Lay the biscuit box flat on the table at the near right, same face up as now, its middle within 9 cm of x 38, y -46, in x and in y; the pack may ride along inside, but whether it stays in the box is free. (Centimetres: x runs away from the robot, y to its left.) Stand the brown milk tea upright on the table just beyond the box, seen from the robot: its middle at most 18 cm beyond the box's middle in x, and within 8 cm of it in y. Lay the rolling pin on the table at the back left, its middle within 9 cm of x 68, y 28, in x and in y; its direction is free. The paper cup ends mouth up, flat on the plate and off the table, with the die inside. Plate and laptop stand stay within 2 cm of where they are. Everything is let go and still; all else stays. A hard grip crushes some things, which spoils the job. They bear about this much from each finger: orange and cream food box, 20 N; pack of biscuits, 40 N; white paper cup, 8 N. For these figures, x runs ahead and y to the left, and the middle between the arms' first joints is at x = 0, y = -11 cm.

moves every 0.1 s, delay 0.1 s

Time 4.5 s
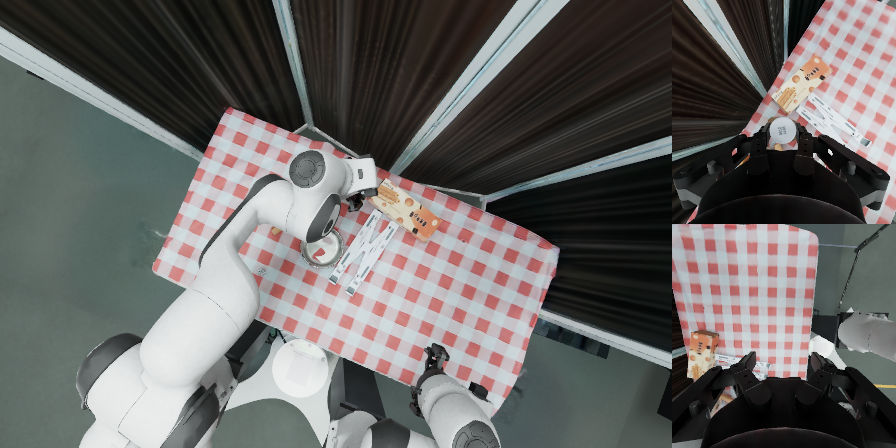C588 R548712175501600498463498407085e503626067 L513732284534594505514501401038e427637189

L472463487
L461474482
L447492476
L442500474
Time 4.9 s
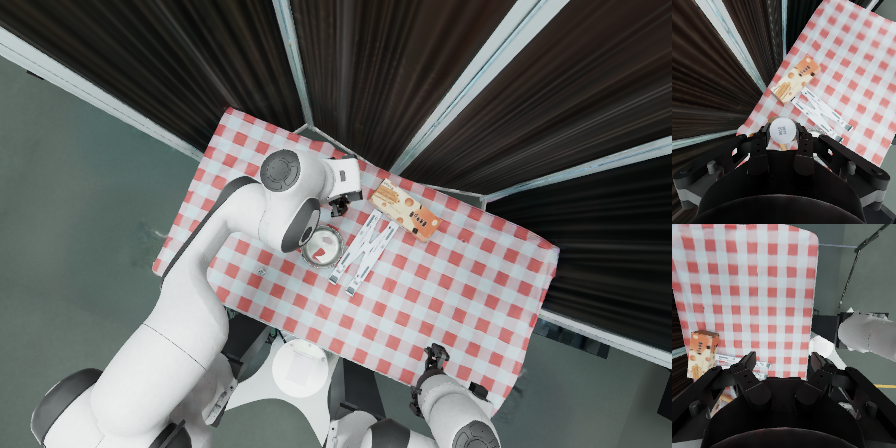C588 R548712175501600498463498407085e503626067 L503719280533594505514501401038e420629180

L441505473
L442504473
L448502476
L452502478
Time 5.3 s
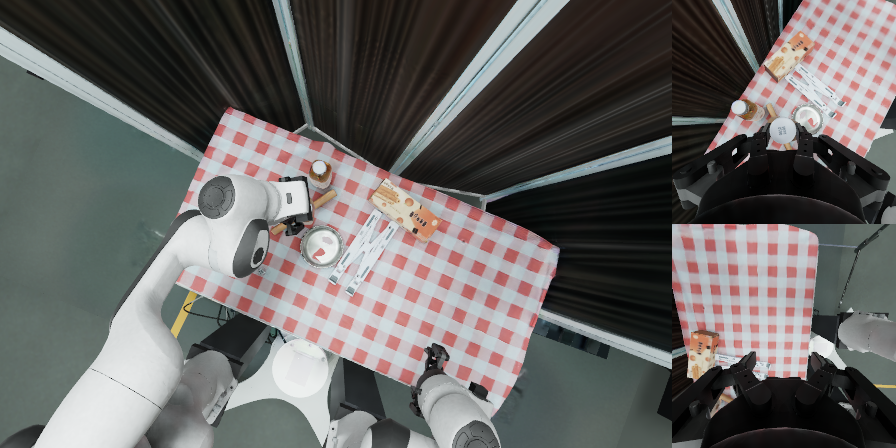C588 R548712175501600498463498407085e503626067 L475721268533594505514500401038e409621164

L467501484
L479500490
L495497497
L500497499
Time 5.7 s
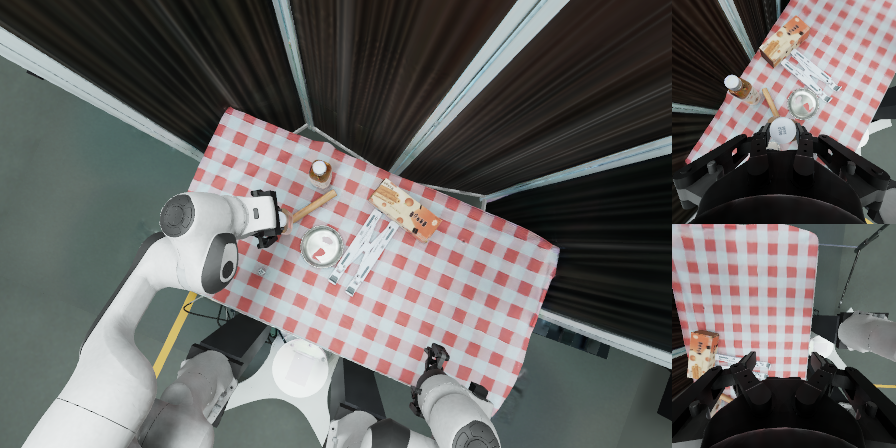C588 R548712175501600498463498407085e503626067 L461723262533594505514500401038e404619156

L502496500
L502496500
L501496500
L501496500
L501498500
